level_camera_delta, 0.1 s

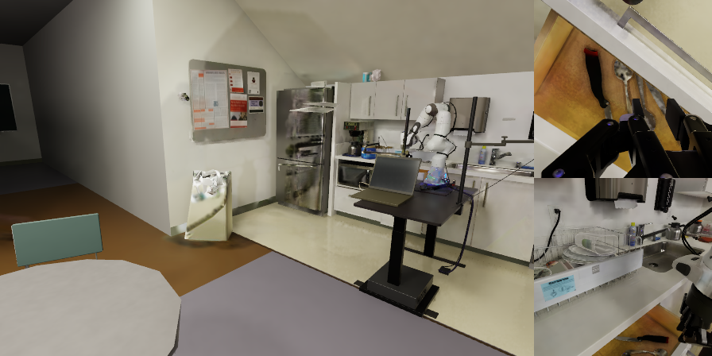R 1470 560 3088, 15 99 7, -98 14 14, 28. Camera 587, 0 23 97, 100 0 0

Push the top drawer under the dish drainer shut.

R418518493518509486472
